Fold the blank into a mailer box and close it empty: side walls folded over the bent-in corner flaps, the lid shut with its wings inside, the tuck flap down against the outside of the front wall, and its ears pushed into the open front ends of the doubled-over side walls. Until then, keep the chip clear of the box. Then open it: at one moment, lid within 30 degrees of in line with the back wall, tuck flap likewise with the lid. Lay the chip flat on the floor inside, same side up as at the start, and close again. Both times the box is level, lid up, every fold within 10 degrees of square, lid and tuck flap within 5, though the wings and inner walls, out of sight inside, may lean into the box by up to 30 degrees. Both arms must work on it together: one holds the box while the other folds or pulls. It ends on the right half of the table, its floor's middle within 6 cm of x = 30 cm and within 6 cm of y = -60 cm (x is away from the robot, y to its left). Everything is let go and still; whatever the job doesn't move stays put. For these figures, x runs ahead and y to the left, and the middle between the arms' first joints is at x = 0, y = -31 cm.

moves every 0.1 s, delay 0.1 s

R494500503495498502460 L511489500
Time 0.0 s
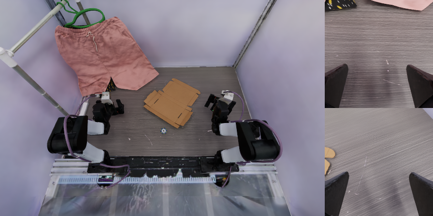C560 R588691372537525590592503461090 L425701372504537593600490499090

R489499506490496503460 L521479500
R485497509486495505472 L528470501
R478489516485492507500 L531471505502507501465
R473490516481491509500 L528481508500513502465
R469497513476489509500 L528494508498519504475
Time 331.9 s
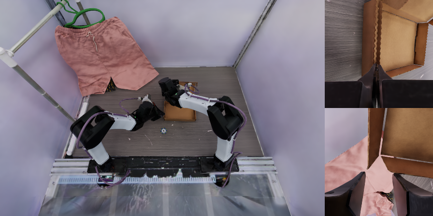C560 R502677395503551586508585448039 L503702357551556565572430503000

R503492486
R503491489
R504491491
R504488494
R503484496
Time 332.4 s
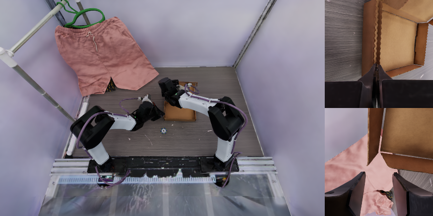C560 R501677394502552585509585448039 L503702357551556565572430503000

R502482497
R502482497
R503489499
R503493501501501500500
R503495504
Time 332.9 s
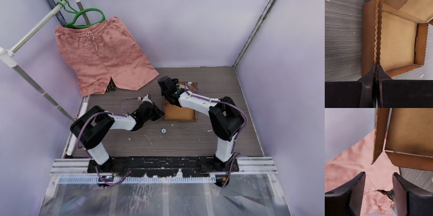C560 R501674395502552585508585448039 L503702357551556565572430503000

R502498506
R502499508
R502501510
R501504508
R500507507
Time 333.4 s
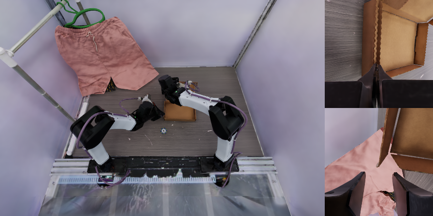C560 R501674397503551586508586449039 L503702357551556565572430503000

R500507507
R500505507
R500503506
R500501504
R500500502
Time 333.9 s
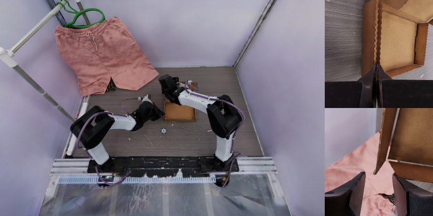C560 R502676399503551586508585448039 L503702357551556565572430503000

hold
hold
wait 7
R499501500500500500495
R499503500500500500495
R498504499500500500492
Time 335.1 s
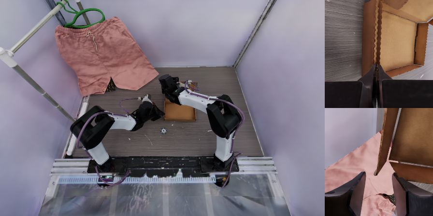C560 R502676399503551586508585449035 L503702357551556565572430503000

R498505498500500500492
R498506497500500500492
R498507496500500500492
R499508496499500500492
R500509495499500499492
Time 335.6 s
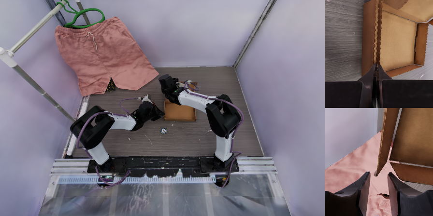C560 R501676400502550586507586450022 L503702357551556565572430503000

R501509495498500499492
R500509495498500499492
R500510495498500499493
R500509494498500499494
R501509495498500499495
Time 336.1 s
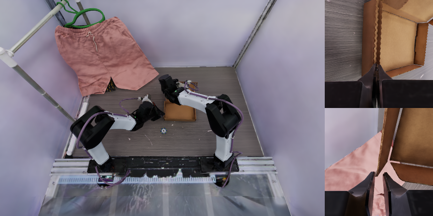C560 R501676400502550586507586450008 L503702357551556565572430503000

R502508496498501499495
R502508496498501499495
R502506497
R502503497
R502502498
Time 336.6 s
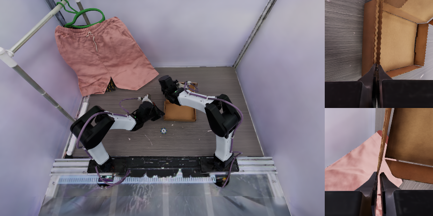C560 R501678399502551586507585449002 L503702357551556565572430503000

R502502498
R502501498500500499506
R502501498
R502501498
R502500499
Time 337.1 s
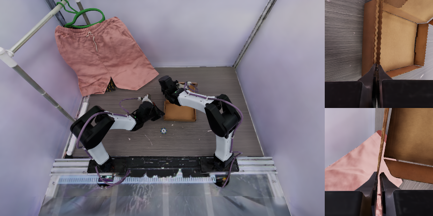C560 R501678399502551586507586449002 L503702357551556565572430503000

hold
hold
hold
hold
hold
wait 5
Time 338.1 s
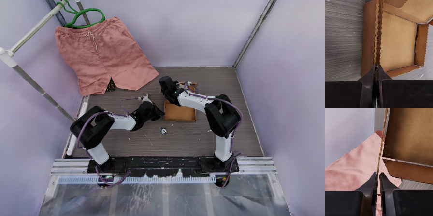C560 R501678399502552586507585448001 L503702357551556565572430503000

R501500499500497492500
R501501498499493486500
R501501498499489480500
R500501498499487477500
R500500499499486475500
R500498499499485474500
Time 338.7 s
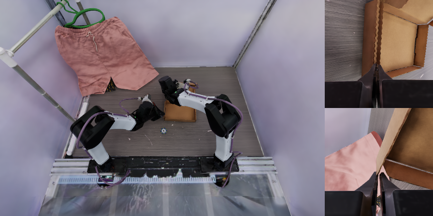C560 R502680398504551586529581450001 L503702356552556565572430503000

R499497500499485474500
R499497501499485473500
R498496501499484473500
R498496502499484473500
R497496502499484473500
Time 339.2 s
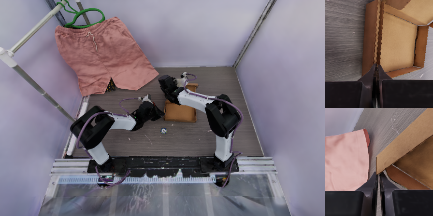C560 R504681397505552586561566457001 L503702356552556565572430503000

R497496503500484474500
R496496504500484474500
R496497505500484474500
R496497506500485475500
R495497507501485475500
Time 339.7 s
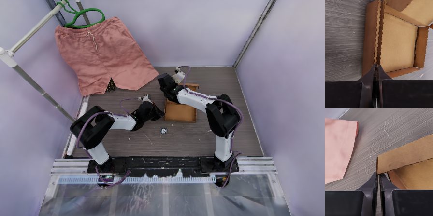C560 R506681395505552585586541470001 L503702356552556565572430503000

R495498508501485476500
R495498509501485475500
R494498509501486477500
R494498509501486478500
R493497509502488481500
